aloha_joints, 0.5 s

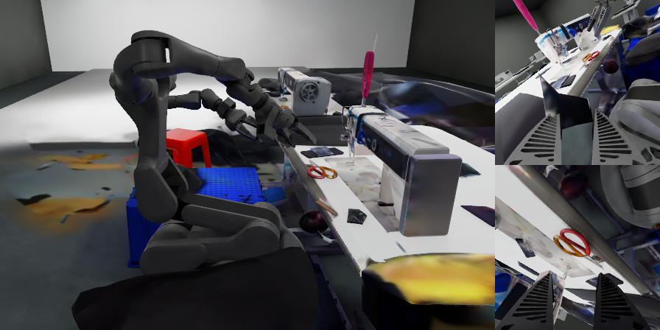R joints 55 -61 -136 -133 -83 32 14, 561 -55 122, 61 44 -66, -76 57 -33, 80. L joints 147 28 -55 -138 -22 -3 -48, 370 312 46, 78 -50 -37, -62 -61 -48, 57. Camera 518 -1419 529, -11 93 -34, 99 11 0
[2.567, 0.480, -0.961, -2.410, -0.380, -0.045, -0.840, 0.47, 0.967, -1.065, -2.374, -2.326, -1.443, 0.554, 0.253, 0.66]

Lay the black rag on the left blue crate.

[2.815, 0.125, -0.946, -2.571, -0.441, 0.299, -0.612, 0.42, 0.981, -1.207, -2.391, -2.230, -1.038, 0.577, 0.444, 0.68]
